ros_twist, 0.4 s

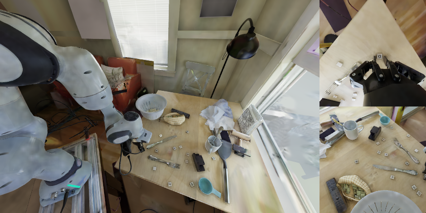R 361 -8 13, 0 0 -100, 0 100 0, 34. Camera 330 -358 709, 35 64 -68, 87 -49 -2

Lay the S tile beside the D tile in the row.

twist: {linear: {x: 0.039, y: -0.075, z: 0.078}, angular: {x: 0.00, y: 0.00, z: -0.03}}
gripper: {position: 0.039}
